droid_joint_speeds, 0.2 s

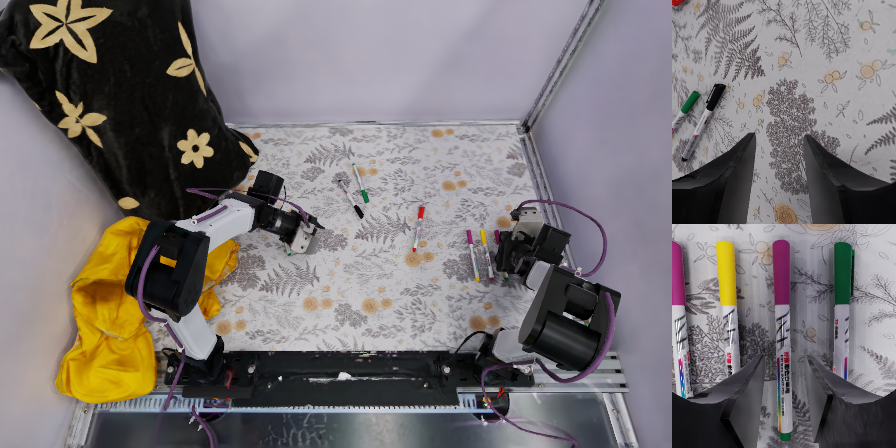R joints -29 80 24 7 -19 -21, 279 -405 22, 70 0 -71, 0 -100 0, 28. L joints -20 99 57 -25 53 98, 309 71 90, -5 -82 -57, -77 40 -50, 33. Camera -170 11 972, 50 2 -87, 0 -100 -2

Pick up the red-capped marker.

[0.00, -0.06, 0.03, -0.10, 0.00, 0.00, 0.66, 0.00, 0.00, 0.00, 0.00, 0.00, 0.00, 0.58]
